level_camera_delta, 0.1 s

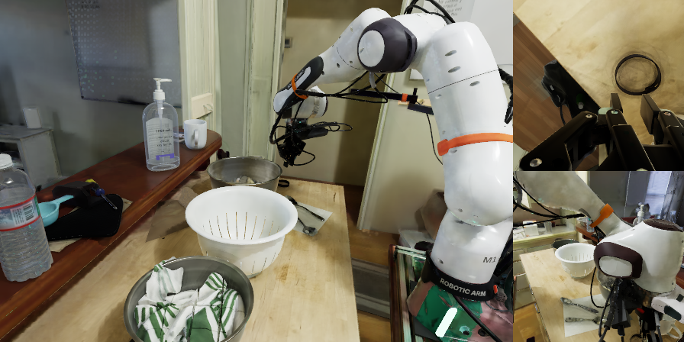R 151 417 1109, -6 99 8, -80 1 -60, 26. Camera 511, 2 38 92, 100 -5 0

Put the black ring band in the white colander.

R502503504498499499499
